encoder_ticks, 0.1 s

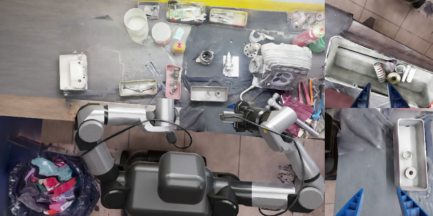R joints 50 -111 -77 -119 50 -74 32, 302 -233 133, 11 41 -91, 99 5 14, 44. L joints 53 167 88 -117 -61 -71 -24, 271 45 60, 0 0 -100, -47 88 0, 21. Camera 246 44 1403, 4 0 -100, 8 -100 0
2620,786,1175,689,2621,1202,2407,44,2651,3947,3054,713,1350,1236,1773,21

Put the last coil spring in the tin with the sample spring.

2620,786,1175,689,2621,1202,2407,45,2671,3962,3032,698,1316,1267,1756,21
